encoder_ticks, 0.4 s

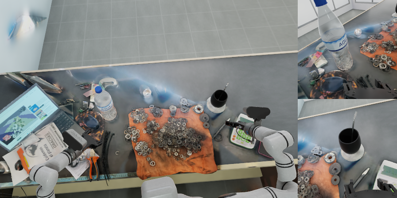R joints 8 58 -58 -105 -100 -96 205, 367 -406 111, 55 7 -83, -11 -98 -15, 62. L joints -15 -77 53 114 96 97 -153, 382 271 118, 61 -40 -68, -68 -70 -21, 62. Camera 9 32 1128, 47 -3 -88, -12 -99 -2
2136,2707,1392,851,914,954,4378,62,1882,1177,2652,3341,3138,3150,303,62

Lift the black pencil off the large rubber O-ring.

2308,2663,1232,956,875,894,4551,20,1740,1270,2777,3289,3114,3235,304,24
